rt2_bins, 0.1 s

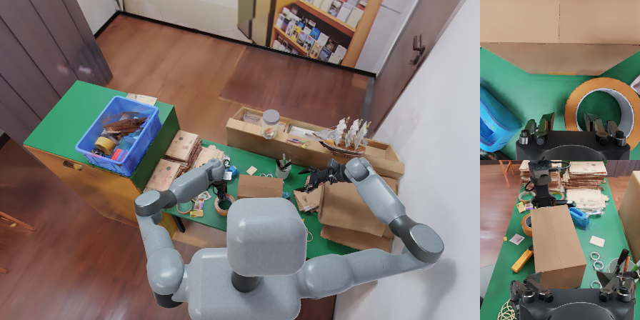R 476 -277 252, 20 64 -74, 95 -31 0, 89. L 512 69 23, -2 -18 -98, -99 11 0, 49. Camera -136 20 1485, 51 -2 -86, -3 -100 1

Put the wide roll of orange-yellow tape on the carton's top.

0 128 128 128 128 128 128 1 128 128 128 128 128 128 124
